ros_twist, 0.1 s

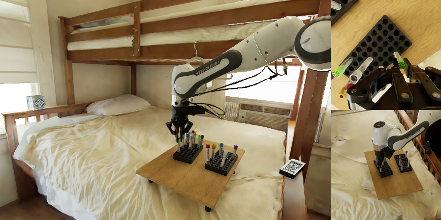R 715 -15 295, 0 -1 -100, 47 88 -1, 15. Camera 194 599 617, 69 -69 -22, -70 -71 3

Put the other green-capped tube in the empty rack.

twist: {linear: {x: -0.015, y: 0.003, z: 0.086}, angular: {x: -0.01, y: 0.03, z: 0.01}}
gripper: {position: 0.000}
